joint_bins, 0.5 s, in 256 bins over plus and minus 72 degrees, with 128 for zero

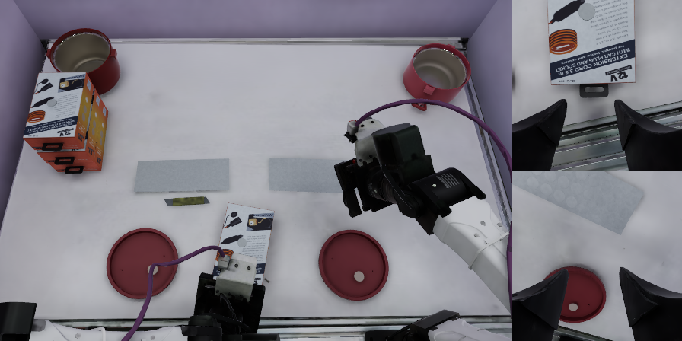R joints 20 74 55 -39 0 -2, 281 -198 121, 50 19 -85, 38 -93 1, 62. L joints -91 82 44 -40 -48 -73, 98 56 60, 73 -15 -67, -22 -98 -2, 61. Camera -2 28 854, 42 -3 -91, -3 -100 2

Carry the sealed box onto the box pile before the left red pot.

128 128 128 128 128 128 194 128 129 129 127 127 127 192
